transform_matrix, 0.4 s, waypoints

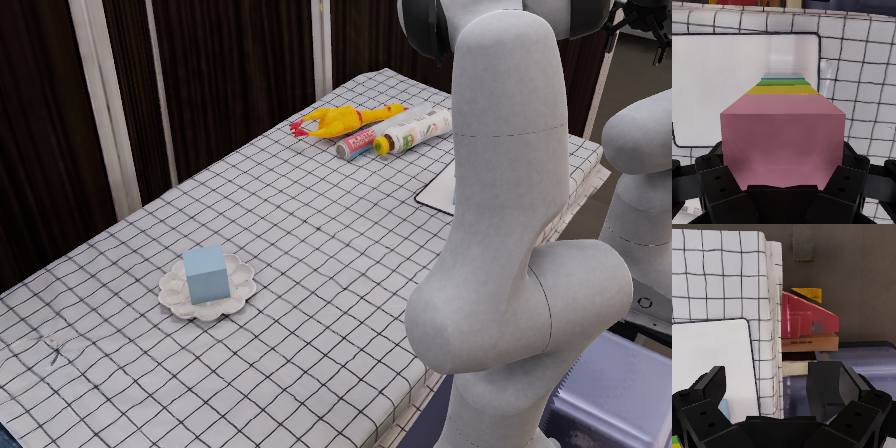R 170 -546 307, 0 0 -100, -100 -2 0, 85. L 342 -303 263, -1 0 -100, -9 100 0, 65. Camera -173 759 840, 51 -60 -62, -76 -65 0
right matrix: 0.022 -1.000 0.001 0.170 -1.000 -0.022 0.004 -0.546 -0.004 -0.001 -1.000 0.307; gripper: 0.085
left matrix: -0.996 -0.093 -0.007 0.342 -0.093 0.996 -0.005 -0.303 0.007 -0.004 -1.000 0.263; gripper: 0.065

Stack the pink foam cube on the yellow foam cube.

left matrix: -0.996 -0.095 -0.001 0.343 -0.095 0.995 -0.003 -0.303 0.001 -0.003 -1.000 0.259; gripper: 0.025
